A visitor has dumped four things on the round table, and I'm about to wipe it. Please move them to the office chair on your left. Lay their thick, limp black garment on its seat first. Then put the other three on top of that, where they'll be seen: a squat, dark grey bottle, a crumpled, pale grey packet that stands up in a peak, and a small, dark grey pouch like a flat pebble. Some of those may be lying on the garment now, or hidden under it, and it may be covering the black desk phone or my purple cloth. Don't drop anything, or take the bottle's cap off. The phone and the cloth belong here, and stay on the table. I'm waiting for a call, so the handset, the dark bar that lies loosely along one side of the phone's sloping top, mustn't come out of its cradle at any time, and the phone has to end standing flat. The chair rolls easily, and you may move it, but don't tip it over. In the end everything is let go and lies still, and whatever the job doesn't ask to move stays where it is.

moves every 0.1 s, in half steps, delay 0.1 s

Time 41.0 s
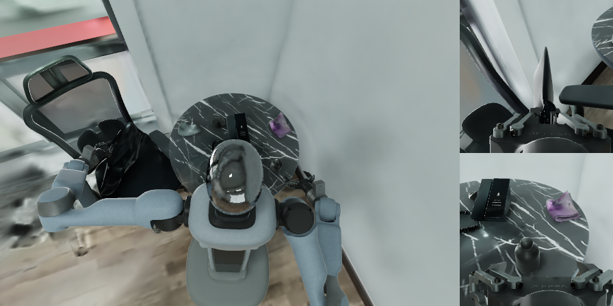C561 R590780375477557579596502526103e590733228 L351787425520554582587528460014e370689300

L563532459507512516490
L557532459506512515490
L554534457506512515490
L553536456507510516490
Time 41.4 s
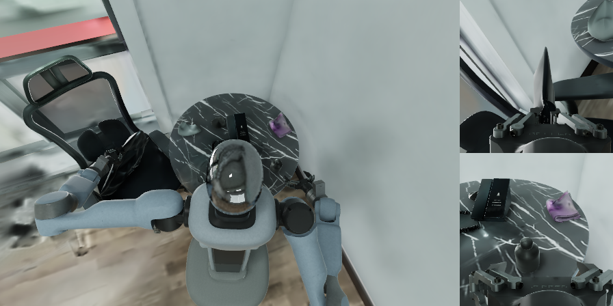C561 R590780375477557579596502526103e590733228 L362792418520552583579541455014e370687296

L551536454506510515490
L551538454506512515490e500492513
L546540455506510515490e499498520
L549548455504510514490
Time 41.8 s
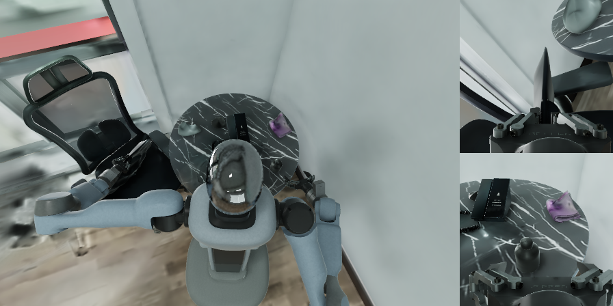C561 R590780375477557579596502526103e590733228 L371799410520549585570553452014e370686297

L547552456504512514490
L543552458503510515490
L542550459503510515490
L541552461501510514490
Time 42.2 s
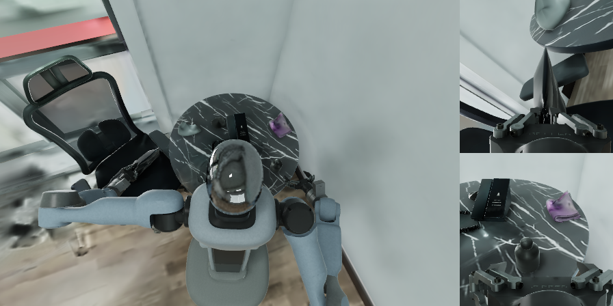C561 R590780375477557579596502526103e590733228 L380808402521549585560562450014e370689302

L538558461501508514490
L534558463500508516490
L534560463498508514490
L528560466500508516490
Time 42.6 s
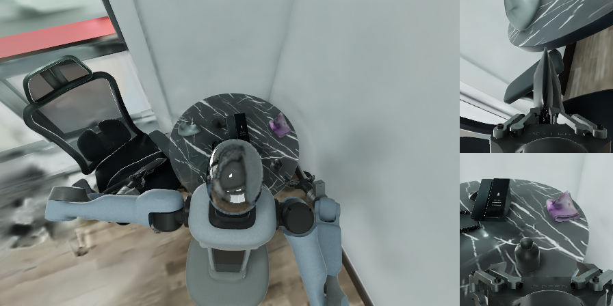C561 R590780375477557579596502526103e590733228 L389819395521550584550568447014e370695308

L528562466500508516490
L526562469497508516490
L524564471496508517490
L523564472497508516490
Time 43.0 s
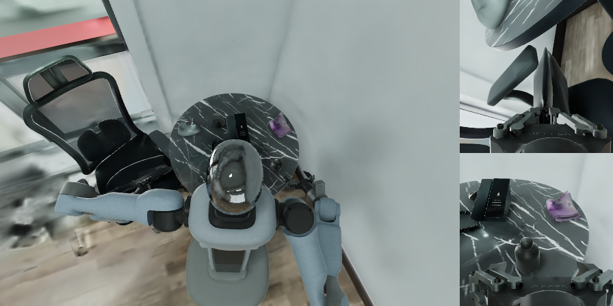C561 R590780375477557579596502526103e590733228 L395831390520553583539573444014e371704314

L522566474494508516490
L518570476493506518490e512546507
L516568477492504516490e512546505
L508572481492504516490
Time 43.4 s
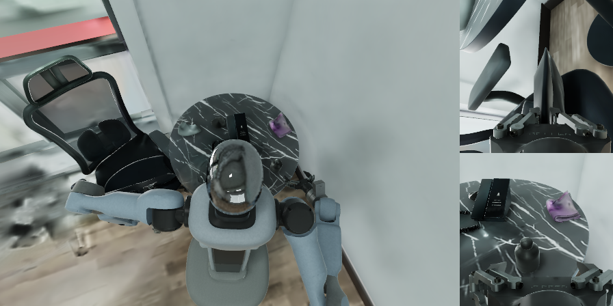C561 R590780375477557579596502526103e590733228 L400844386517558580529575440014e374713318

L498572493493506518490
L493568496493504518490
L494542495495504512490
L485526503495502509490
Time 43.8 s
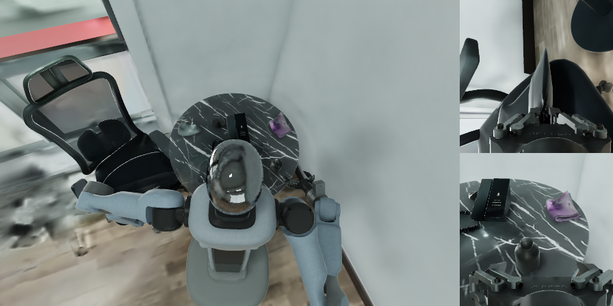C561 R590780375477557579596502526103e590733228 L401857385513563577520574436014e377722322

L474524509496502507490
L472520515499502507490
L476516514499502507490e504512495
L480514512499500507490e502510494
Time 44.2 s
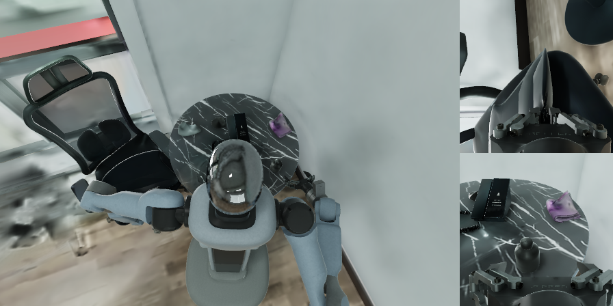C561 R590780375477557579596502526103e590733228 L398863387511565575516573434014e379725323

L484512507
L487510503
L487508503499502504490
L486508504
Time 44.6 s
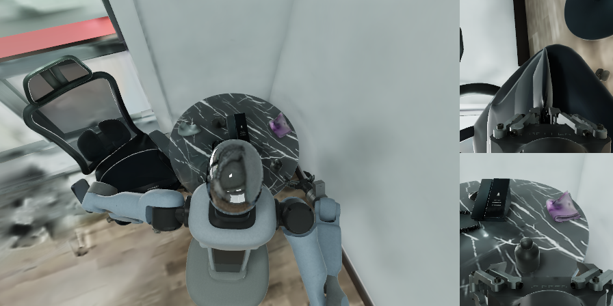C561 R590780375477557579596502526103e590733228 L396864388510566575515573434014e379726322

L488508505
L488506505499500504490
L492504504
L496500502
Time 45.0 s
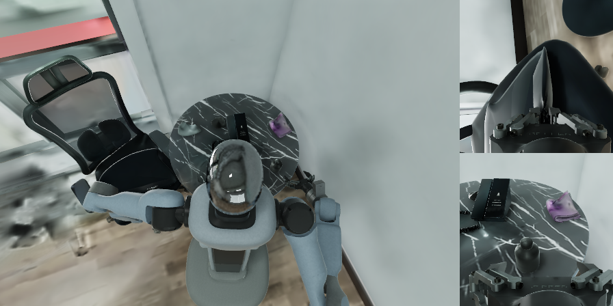C561 R590780375477557579596502526103e590733228 L394866389509567574514573433014e380727323

hold
hold
hold
hold
hold
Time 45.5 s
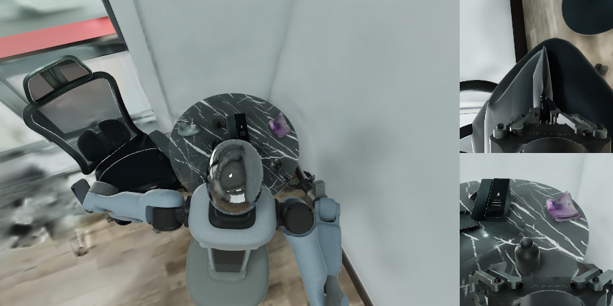C561 R590780375477557579596502526103e590733228 L394866389508567574513573433014e380727323

hold
L499500502502500501527
L500500500500500500527
L500502497500500500522
L501502498500500500506
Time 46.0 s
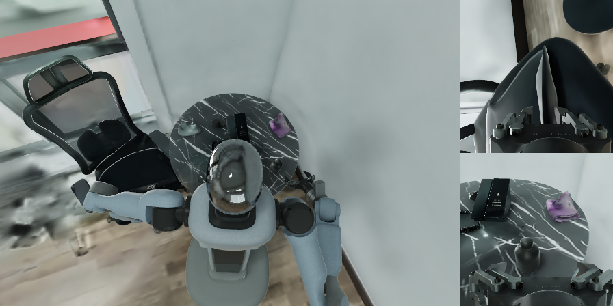C561 R590780375477557579596502526103e590733228 L394866390508566575513573433036e380727323

hold
hold
hold
L504494470500500500507
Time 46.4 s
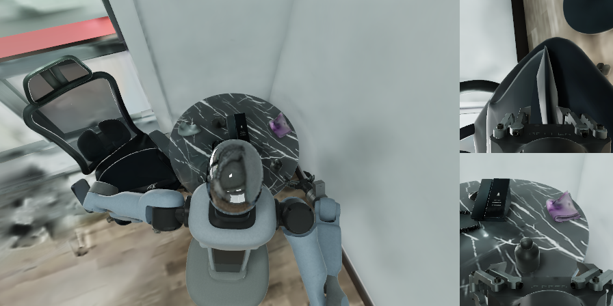C561 R590780375477557579596502526103e590733228 L394866390508566575513574433039e379727322

L508484441500500500507
L510482422498502499506
L510462417496502499513
L509444414494502498512
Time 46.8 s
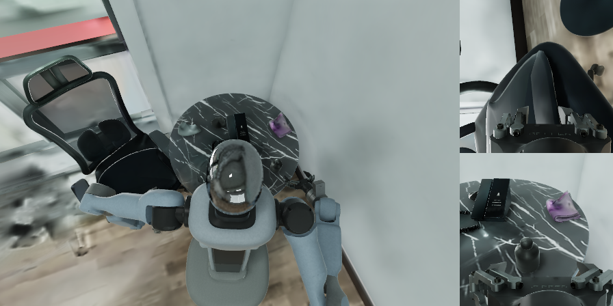C561 R590780375477557579596502526103e590733228 L395862379508566575512574434047e377723319

L507414438490504497526
L510394464487508497520
L511378515488508495523
L526386535485510493514
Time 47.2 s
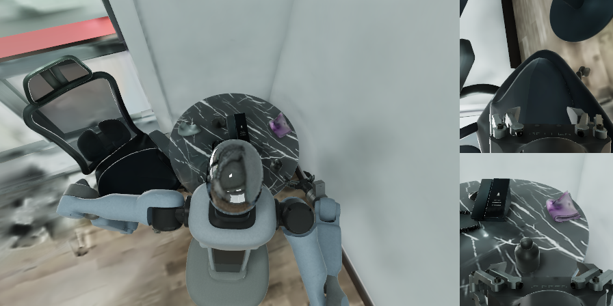C561 R590780375477557579596502526103e590733228 L394845368512572568509568427074e371703311

L534390568488512493512
L534400578487512494506
L536404588488512495507
L532404589488512495505e505460478
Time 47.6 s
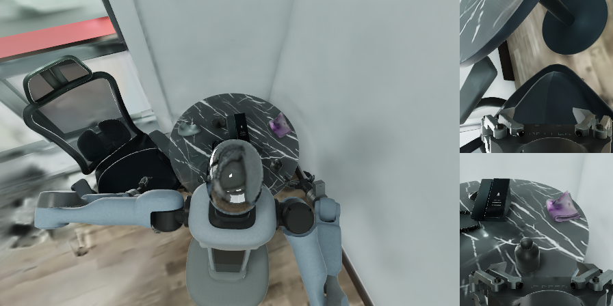C561 R590780375477557579596502526103e590733228 L399826379520579557505558418088e370684300

L532408587488512495507e505474491
L530416580487512497505
L530424577487512497507
L529422587488512495505
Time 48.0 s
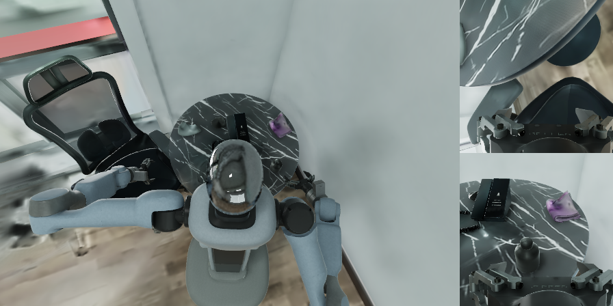C561 R590780375477557579596502526103e590733228 L405809395526585546499548412096e371681297

L529430590487512497507
L525434594487512497505
L523446585490510497500
L517458577493506499500
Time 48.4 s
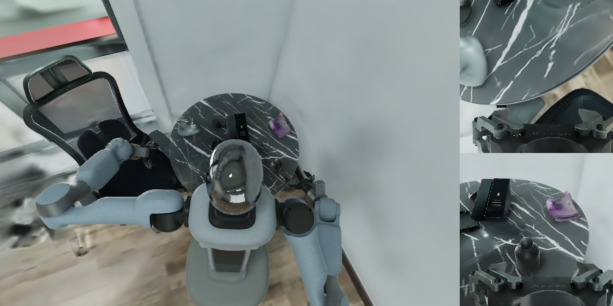C561 R590780375477557579596502526103e590733228 L412796412532588534492538408103e370690304

L516466565493506499500
L520468569493506496500
L517470569491506498500
L519472571491506498500
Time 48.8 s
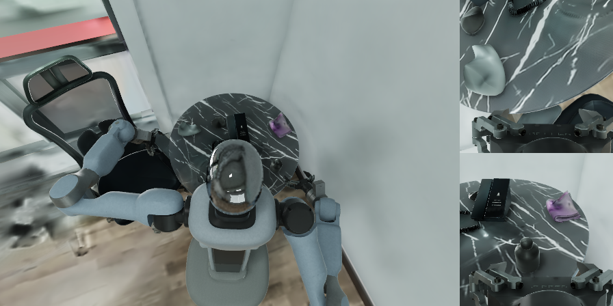C561 R590780375477557579596502526103e590733228 L417790424535590526487532406103e372701317

L519476571491506498500e530558580
L519480571491506498500e536554585
L522486568491506498500
L517486569491506498500
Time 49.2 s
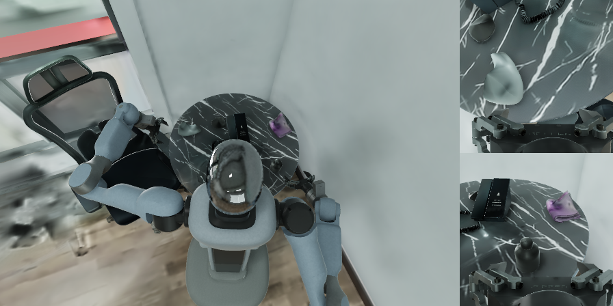C561 R590780375477557579596502526103e590733228 L423786439538591516481524405103e379712336

L521482572491504498500
L517486564491504498500
L509492542494502498500
L501494533496500499500e525478545
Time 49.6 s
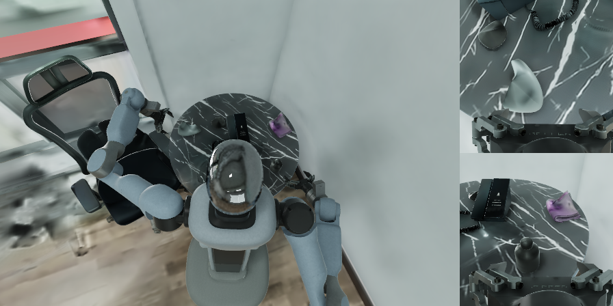C561 R590780375477557579596502526103e590733228 L428784450540591510478520404103e388715351

L503496531494502500500e525470545
L509490533494504500500
L505494525
L500496521497500500500
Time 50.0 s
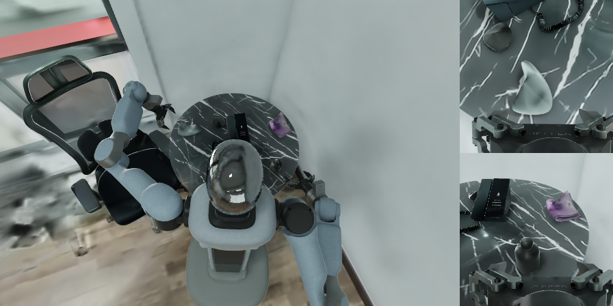C561 R590780375477557579596502526103e590733228 L430783456540591506476517404103e393711359

L500498516
L504496514497502500500e512472520
L499496510e510468519
L497496513
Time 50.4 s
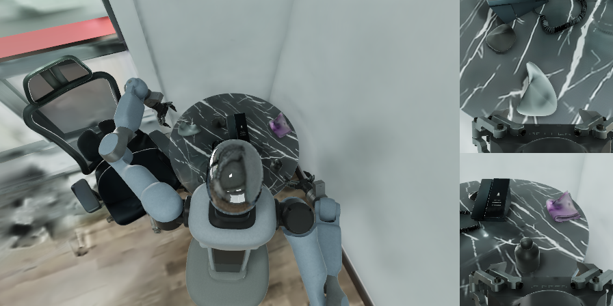C561 R590780375477557579596502526103e590733228 L431782459541591504475515404103e397709364

L501496511498502499500
L504498511
L499498507e507482511
Le499484502
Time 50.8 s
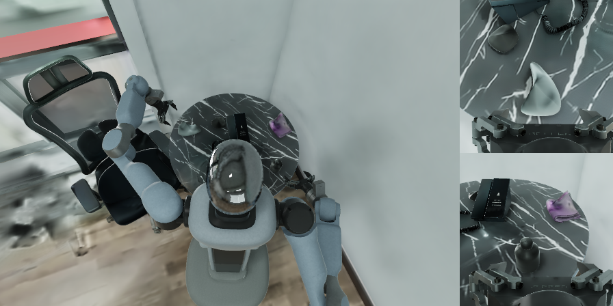C561 R590780375477557579596502526103e590733228 L432782461542591502474514404103e399707367

L493498499
L494498500
L496498499
hold
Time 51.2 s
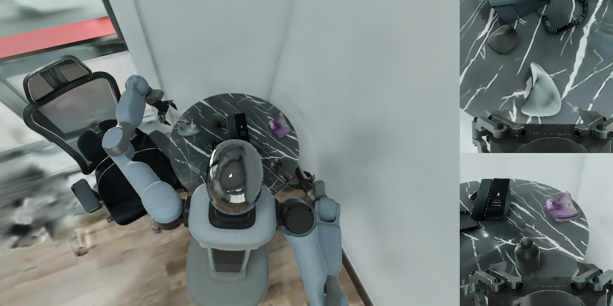C561 R590780375477557579596502526103e590733228 L431782461541591502474514404103e399705367

hold
hold
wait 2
L515526497
L531550494
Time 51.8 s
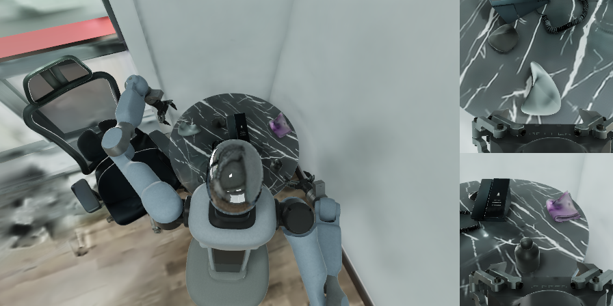C561 R590780375477557579596502526103e590733228 L432782462541591504475515404103e399706367

L537562487
L536564491
L537566497
L531564497e518512513
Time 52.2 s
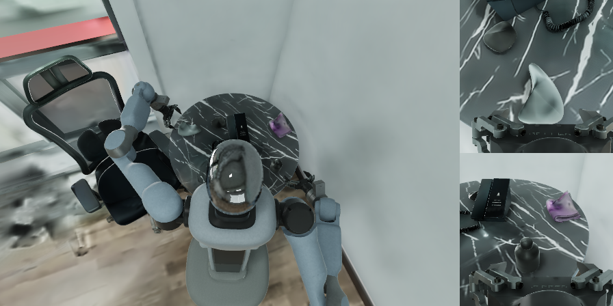C561 R590780375477557579596502526103e590733228 L437793461541591503475515404103e400709367

L525558498e518510513
L517548501
L517540501
L513538497
